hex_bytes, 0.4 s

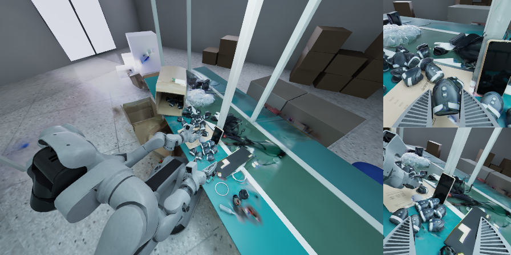R 89 685 361, 45 40 80, 89 -31 -35, 119. L 59 772 658, 54 53 65, 78 -2 -63, 53. Camera 871, 1 73 68, 100 -1 0

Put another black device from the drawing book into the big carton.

80080080080080080002D8366ED80483B81281496B
